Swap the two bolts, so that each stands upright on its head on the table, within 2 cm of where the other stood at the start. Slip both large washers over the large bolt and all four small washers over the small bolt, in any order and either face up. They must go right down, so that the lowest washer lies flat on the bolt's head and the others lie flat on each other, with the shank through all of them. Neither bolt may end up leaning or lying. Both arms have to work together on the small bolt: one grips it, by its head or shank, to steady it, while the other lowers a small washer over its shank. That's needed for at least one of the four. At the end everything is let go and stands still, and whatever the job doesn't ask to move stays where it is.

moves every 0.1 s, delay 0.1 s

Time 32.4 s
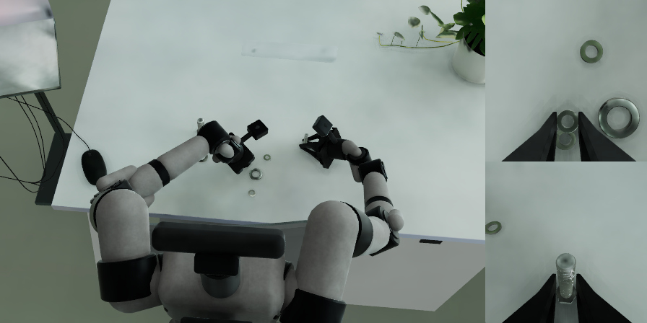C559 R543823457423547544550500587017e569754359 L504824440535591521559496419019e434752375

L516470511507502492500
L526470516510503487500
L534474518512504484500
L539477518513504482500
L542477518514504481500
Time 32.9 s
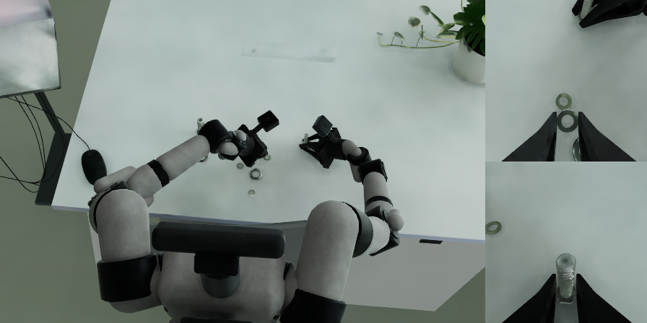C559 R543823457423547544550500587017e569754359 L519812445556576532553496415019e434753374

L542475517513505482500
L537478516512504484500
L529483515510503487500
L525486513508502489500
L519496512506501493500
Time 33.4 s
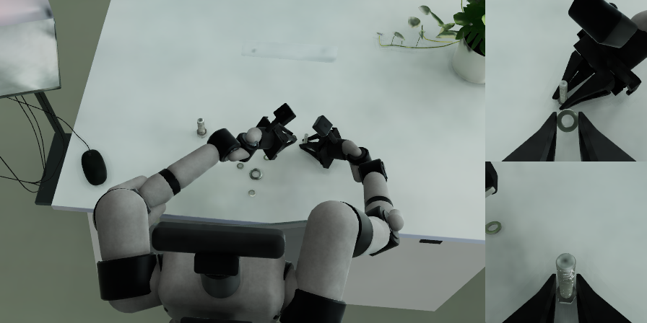C559 R543823457423547544550500587017e569754359 L538804450577551538545498411019e441758372

L515504512504500496500
L510507509
L506505508
L503499508
L500496507
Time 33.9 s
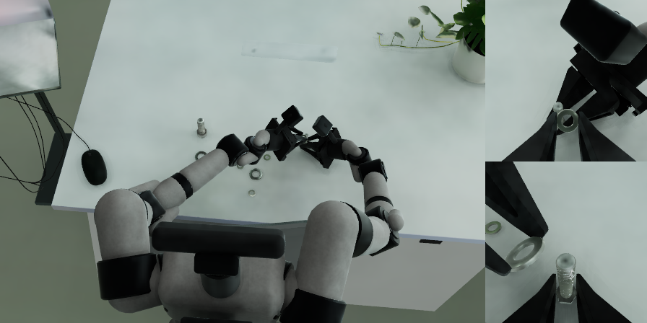C559 R543823457423547544550500587017e569754359 L543808452579548538544499410019e447759372

L498494506
L498495506
L497495506
L498495506
L498496505
L499497504
L499498502
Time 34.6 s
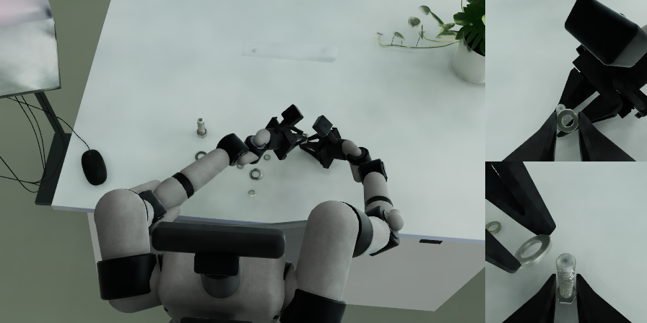C559 R543823457423547544550500587017e569754359 L543808453579547539545499410019e447759373

hold
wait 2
L500501503
L502502504
L503502505
L504501502
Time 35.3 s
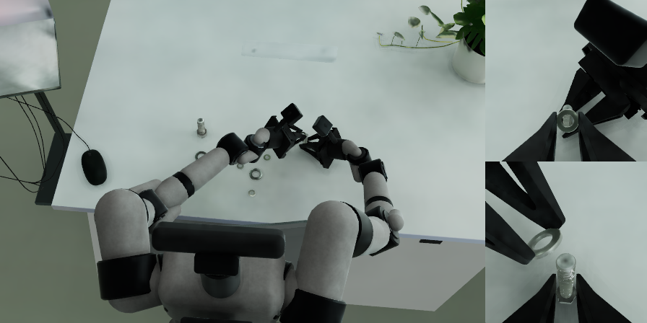C559 R543823457423547544550500587017e569754359 L543808455579547540545500411019e448759373

L504500502
L504501501
L504503501
L504503501
L503503500
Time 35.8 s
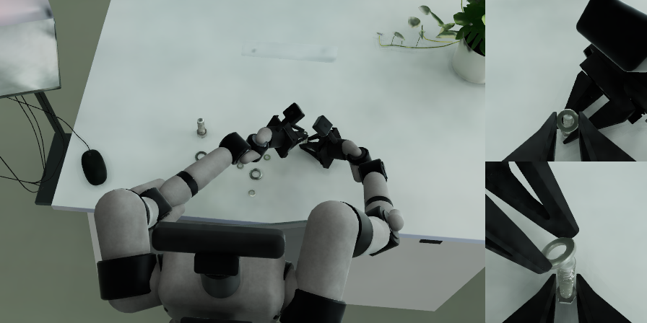C559 R543823457423547544550500587017e569754359 L544809456579547540545500411019e451759373

L503503500
L503504500499500501500
L502504500
L502504501496500507500
L502504501493500512500
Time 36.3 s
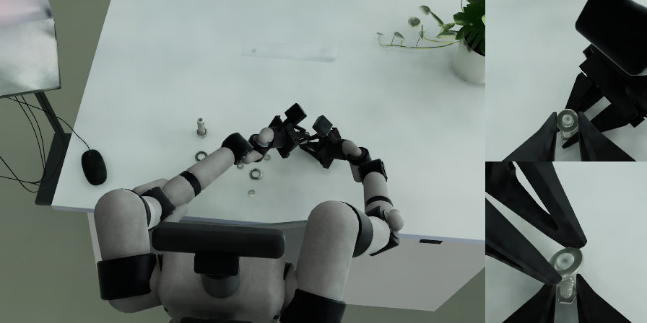C559 R543823457423547544550500587017e569754359 L545810456578550538545499410019e454757375

L502503500493500515500
L501503501493500515500
L500503501492500516500
R499501499 L500503501492500517500
R499501499 L501502500495500513500
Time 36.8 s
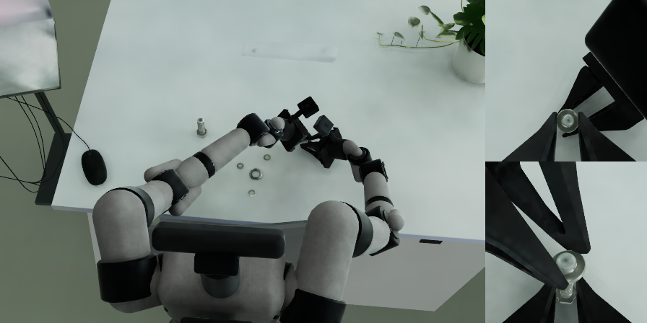C559 R543823458424547545550500586017e569754359 L546812457561574529545499411019e461748380

L501502499497500508500
L501503499498500504500
L500504499498500502500
L500505499
L500504499499500501500
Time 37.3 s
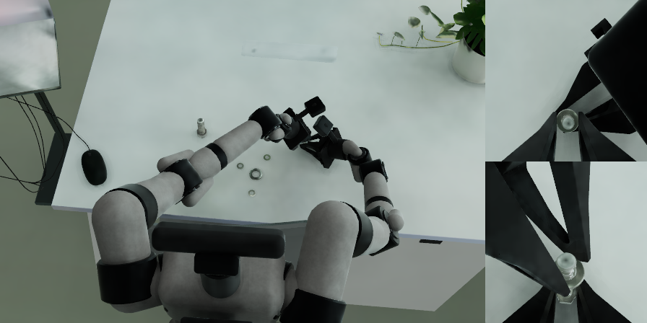C559 R543823457423546544550500587017e569754359 L546814456555579527545499411019e468743382

L500505499
L501505499
L501506499
L501505499
L500503500
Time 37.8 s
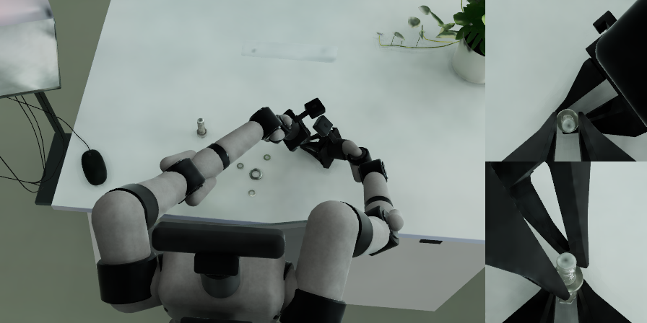C559 R543823458423546544550500587017e568754360 L546815456554580526545499410019e469742382

hold
hold
hold
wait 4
L500502500500500501514
L500502500500500501513
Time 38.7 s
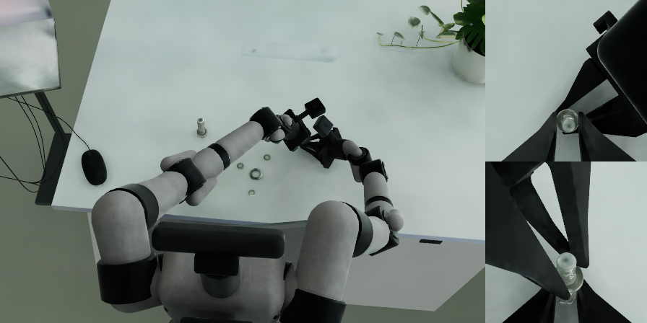C559 R543823458423546544550500587017e568754360 L546815457554580527545500410023e469742382

L501502498500500500508
L502502496
L500503497
L501503497
L496498494
L490492492
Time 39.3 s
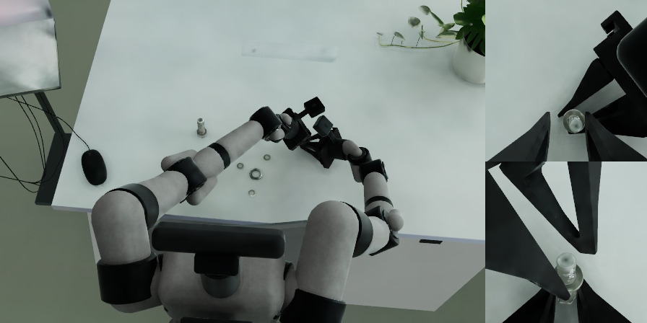C559 R543823457423546544550500587017e568754360 L545814457554579528545501411030e466742382

L481487489498502501500
L470486491499502503500
L456492491499505506500
L450496491499509508500
L452500491498510509500
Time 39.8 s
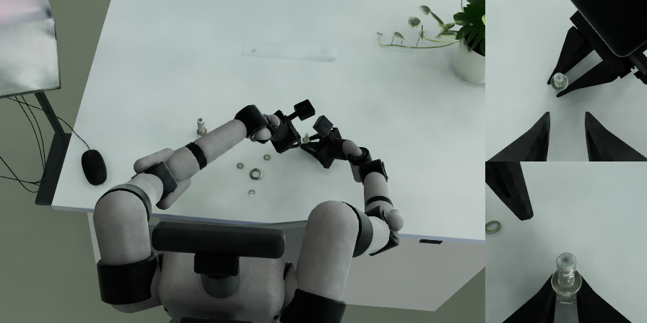C559 R543823457423546544550500587017e568754360 L533810449553582519536498407030e452744382

L456501493498509508500
L469507494499507505500
L477514497500505504500
L488521499500503503500
L493525500
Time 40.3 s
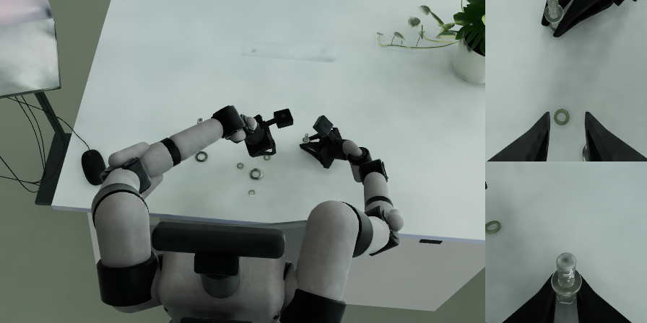C559 R543823457423546544550500587017e568754360 L520814446548587511526498403030e441741382

L495523501
L501515499
L503505501
L502500502
L500499502
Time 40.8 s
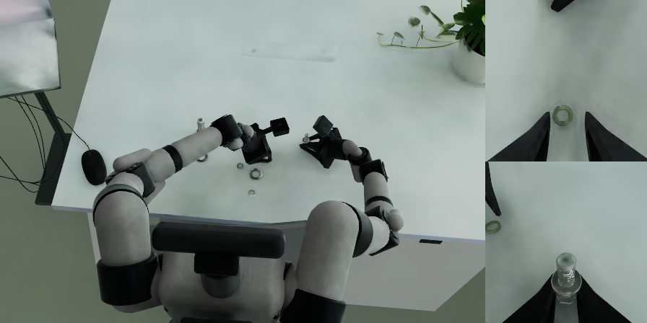C559 R543823457423546544550500587017e568754360 L519822445547587511526497404030e443743381

L500499502
L499499502
L499499502
L500499502
L500499502
hold
